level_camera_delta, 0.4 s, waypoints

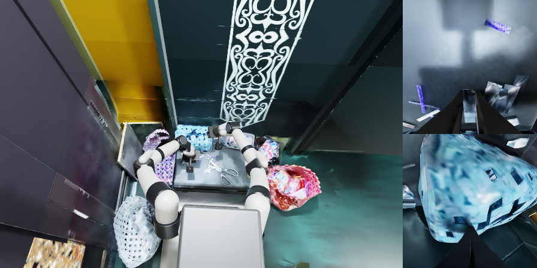R 40 1227 724, -56 77 30, -82 -45 -36, 0. L -59 1328 583, -1 100 0, -100 -1 6, 15. Camera 1340, 0 86 51, 100 0 0

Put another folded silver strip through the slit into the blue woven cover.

L502487498500499500496
